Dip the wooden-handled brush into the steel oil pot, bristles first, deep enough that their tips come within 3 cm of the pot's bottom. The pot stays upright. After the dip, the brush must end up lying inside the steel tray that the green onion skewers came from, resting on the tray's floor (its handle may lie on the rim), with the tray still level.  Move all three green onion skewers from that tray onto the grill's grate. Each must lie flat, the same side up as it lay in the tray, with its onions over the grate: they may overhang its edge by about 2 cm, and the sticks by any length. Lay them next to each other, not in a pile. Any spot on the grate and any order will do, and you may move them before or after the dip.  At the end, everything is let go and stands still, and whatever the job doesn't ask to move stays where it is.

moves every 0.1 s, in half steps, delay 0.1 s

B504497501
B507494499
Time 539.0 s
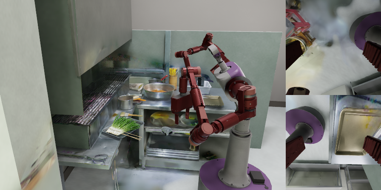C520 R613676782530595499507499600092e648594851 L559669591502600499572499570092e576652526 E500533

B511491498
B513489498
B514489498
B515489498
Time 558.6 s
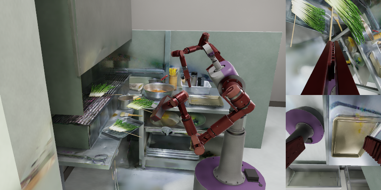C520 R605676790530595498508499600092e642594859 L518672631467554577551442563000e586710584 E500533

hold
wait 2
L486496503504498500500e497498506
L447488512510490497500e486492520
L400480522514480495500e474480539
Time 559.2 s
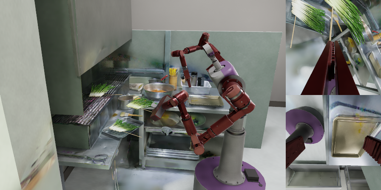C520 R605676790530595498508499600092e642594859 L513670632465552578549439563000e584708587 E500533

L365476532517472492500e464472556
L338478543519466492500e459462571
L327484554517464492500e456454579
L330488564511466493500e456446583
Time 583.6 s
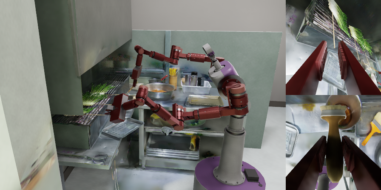C520 R480669750476597509517495598022e570618794 L443659602432545557512430570016e556677602 E500533

R510540300507462529490e488520429
R535534325500466522490e494518444
R542532337500470522490e497516448
R532518404501480510490e499508468
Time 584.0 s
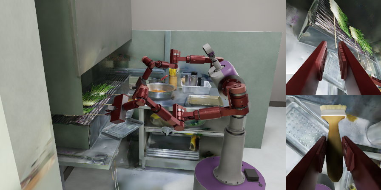C520 R482678702451587502489491599022e567623778 L444659600431545557512430570016e557677601 E500533

R504504483
hold
hold
hold
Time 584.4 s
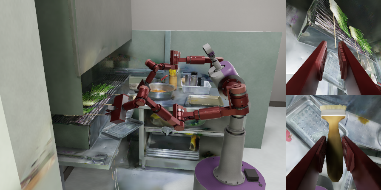C520 R485679694449586500483491598022e566625774 L444659600431545557512430570016e557677601 E500533

hold
R497508494498498502490e498512504
R487532475492490505490e499540506
R477560450487480507490e499578506
R471582437481476512490e504610504
R469594429478474516490e515636507
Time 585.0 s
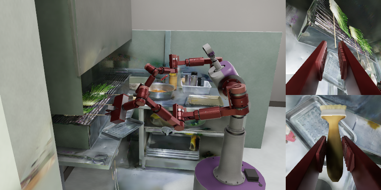C520 R481688687445583489474496596022e567636775 L444659600431545557512430570016e557677601 E500533

R469598435478474522490e526650503
R472596447480478524490e541654504
R478590466483482526490e553646503
R484582484487486526490e561632504
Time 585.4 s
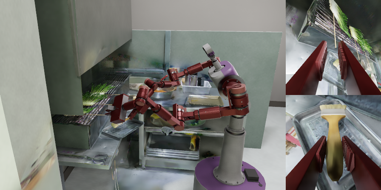C520 R473709673435567464454503589022e574668776 L444659600431545557512430570016e557677601 E500533

R492572497490492523490e561610502
R496554504494496519490e550580501
R501536506499498510490e532546501
R500512504e512518499
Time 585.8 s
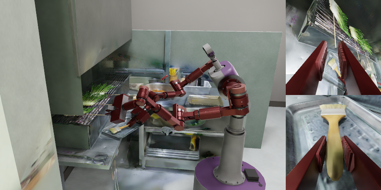C520 R472720673428556459450500587022e583686776 L444659600431545557512430570016e557677601 E500533

hold
hold
hold
hold
R500500500500500500514
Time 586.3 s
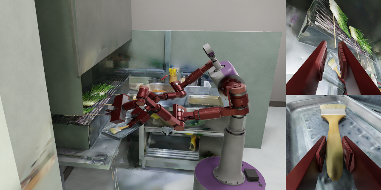C520 R472721674428556459450500587022e585688776 L444659600431545557512430570016e557677601 E500533

R500500500500500500514
R500500500500500500507
hold
hold
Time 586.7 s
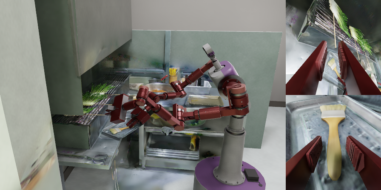C520 R472721674428555459450500587036e585688776 L444659600431545557512430570016e557677601 E500533

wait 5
R509482507e499500510
R528444519e499496532
R545418530e499494548
R541434528e500494542
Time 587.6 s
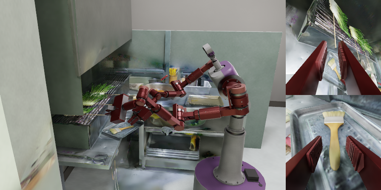C520 R476713675428555458450500586035e584687780 L444659600431545557512430570016e557677601 E500533

R520472514e500498520
R504494504
hold
hold
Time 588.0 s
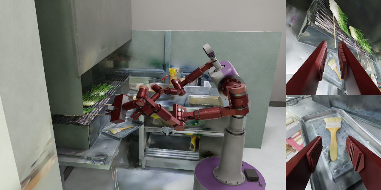C520 R479706678427555458450499586035e584687784 L444659600431545557512430570016e557677601 E500533

hold
hold
hold
hold
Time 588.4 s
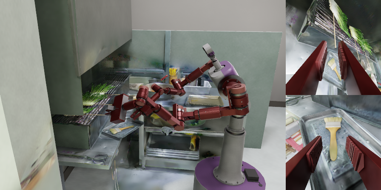C520 R479706678427555458450500587035e584687784 L444659600431545557512430570016e557677601 E500533

hold
hold
hold
hold
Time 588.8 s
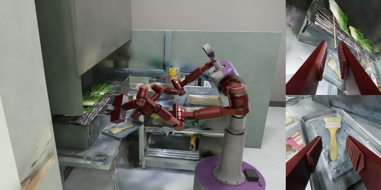C520 R479706678427555458450500587035e584687784 L444659600431545557512430570016e557677601 E500533

hold
hold
hold
hold
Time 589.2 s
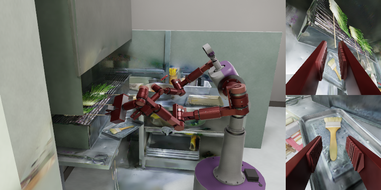C520 R479706678427555458450500587035e584687784 L444659600431545557512430570016e557677601 E500533

done
